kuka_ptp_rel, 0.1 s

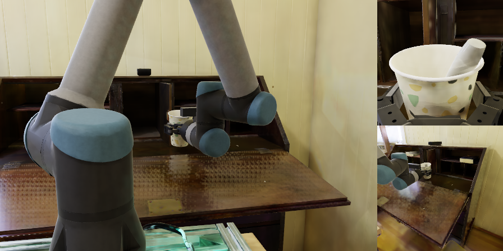R joints -240 -65 124 -58 21 -181, 550 -219 90, 99 17 -1, 17 -99 -1, 78. Camera -480 -62 280, 97 -17 -18, -18 -98 0

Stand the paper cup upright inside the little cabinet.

PTP_REL {A1 0.00, A2 -0.09, A3 -0.03, A4 0.13, A5 0.00, A6 0.00}
GRIP(77.6)
